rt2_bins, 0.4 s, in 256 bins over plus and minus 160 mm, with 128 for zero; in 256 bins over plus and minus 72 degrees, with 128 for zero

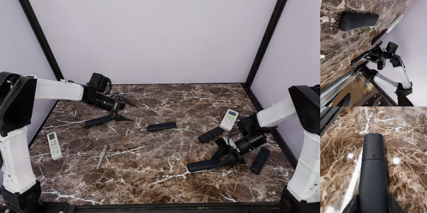R 210 -231 16, -26 80 -55, 96 25 -9, 37. L 356 117 133, -6 -92 -39, 61 -35 72, 58. Camera -174 -20 663, 73 3 -68, 4 -100 -1

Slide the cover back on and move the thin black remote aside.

0 128 128 128 128 128 128 255 128 128 128 128 128 128 99
